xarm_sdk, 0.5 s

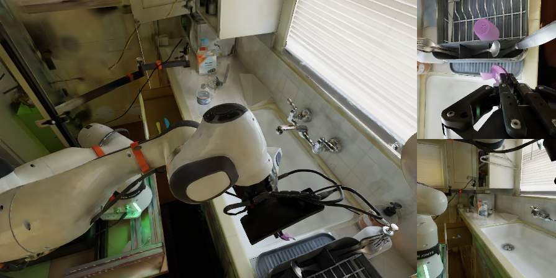R 384 -385 480, 33 -32 -89, -94 -7 -33, 4. Camera 179 -520 1008, 18 65 -74, 96 -27 0
arm.set_servo_cartesian([384.0, -384.8, 480.1, -159.8, -19.1, -92.8])
arm.set_gripper_position(43)

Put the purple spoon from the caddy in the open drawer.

arm.set_servo_cartesian([411.1, -271.2, 340.0, -153.5, -14.2, -84.8])
arm.set_gripper_position(0)
